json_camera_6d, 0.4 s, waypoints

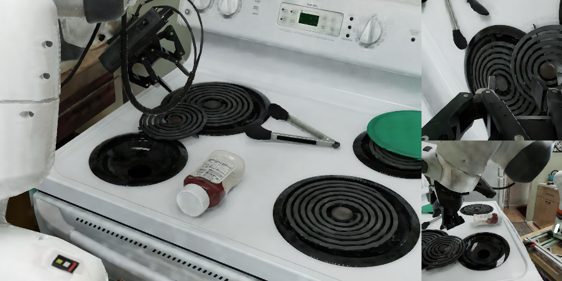R -70 -124 1277, 62 56 56, -74 65 18, 45. Camera 687, 0 -85 -53
{"arm": {"position": [-0.070, -0.124, 1.277], "rotation": [0.260, 0.524, -0.811, -0.742, 0.645, 0.180], "gripper": 0.045}}

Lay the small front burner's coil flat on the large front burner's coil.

{"arm": {"position": [-0.021, -0.107, 1.306], "rotation": [0.230, 0.529, -0.817, -0.884, 0.465, 0.053], "gripper": 0.055}}
